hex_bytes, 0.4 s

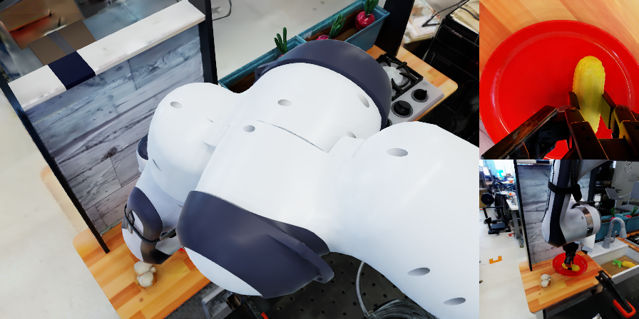R -110 901 440, 5 100 6, -7 7 -100, 28. Camera 1038, 0 83 57, 100 0 0

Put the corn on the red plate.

7FF7F87FC8008097E56E5
